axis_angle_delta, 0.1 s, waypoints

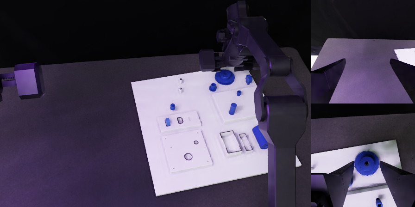R 559 -287 50, 39 -2 -92, -6 -100 0, 51. L 348 254 286, 78 2 -62, 3 -100 0, 86. Camera -106 -10 735, 63 -5 -78, -10 -100 -1

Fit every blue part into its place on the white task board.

right position: 0.0 0.1 -1.1; rotation: 0.68 -0.15 -0.72 0.2; gripper: 5.3
left position: 0.0 0.0 0.0
